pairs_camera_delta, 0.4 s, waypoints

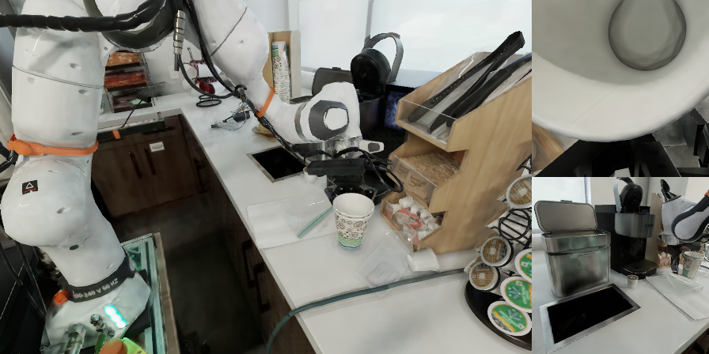R 230 112 687, 18 96 20, -75 0 66, 29. Camera 487, -9 -86 -50

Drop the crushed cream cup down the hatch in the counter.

position x=-17 y=-114 z=-31 rotation rx=+1.4 ry=+0.7 rz=+0.0 grip=-29
